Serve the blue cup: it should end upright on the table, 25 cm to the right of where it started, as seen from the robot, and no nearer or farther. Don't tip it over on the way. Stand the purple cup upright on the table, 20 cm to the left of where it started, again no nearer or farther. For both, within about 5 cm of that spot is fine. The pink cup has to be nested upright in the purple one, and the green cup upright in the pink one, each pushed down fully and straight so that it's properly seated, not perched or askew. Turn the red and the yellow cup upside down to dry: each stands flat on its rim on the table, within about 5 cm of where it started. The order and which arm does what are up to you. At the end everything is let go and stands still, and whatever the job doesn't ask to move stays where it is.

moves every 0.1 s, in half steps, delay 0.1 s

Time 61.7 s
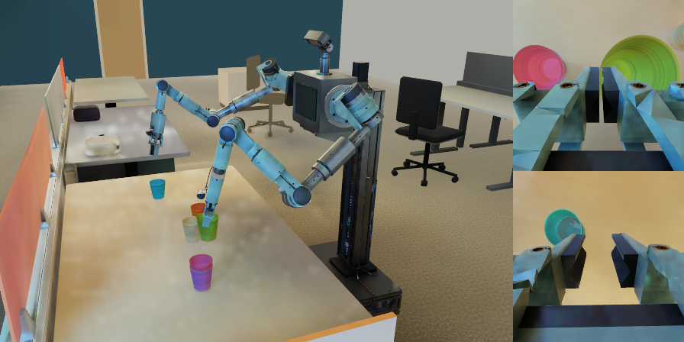C521 R370678779485596477440510580024e441644819 L456679591475596511501489599003e534648583 E500551

L495492396499492502500
L496502405500492500500
L498508412500492500500
L498506435
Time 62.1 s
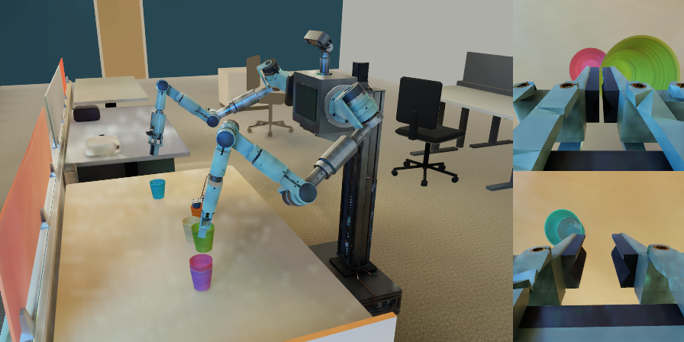C521 R370678779485596477440510580024e441644819 L455678572475596509496489599003e536643575 E500551

L499504457500496500500
L499500478
L499498496
hold
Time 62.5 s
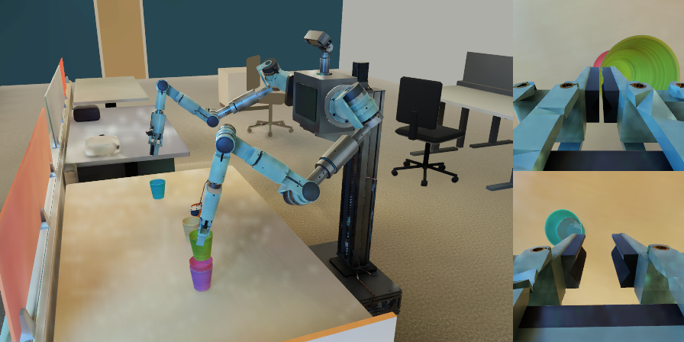C521 R370678779485596477440510580024e441644819 L455679562474596509493489599003e538641572 E500551

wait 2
L500514500
L500530500
L502546501
L503558499
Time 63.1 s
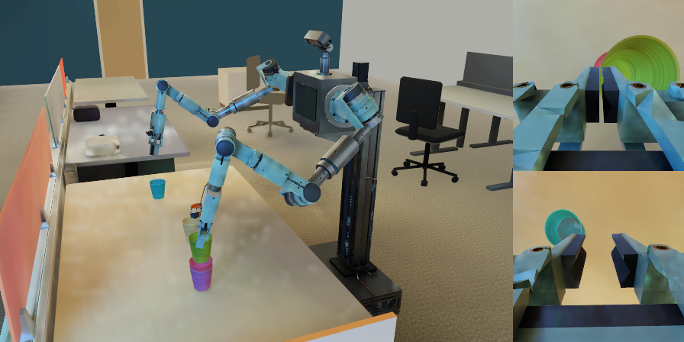C521 R370678779485596477440510580024e441644819 L454682562473596509494489599003e539642572 E500551

L503560499
L502558501
L502544501
L502530501
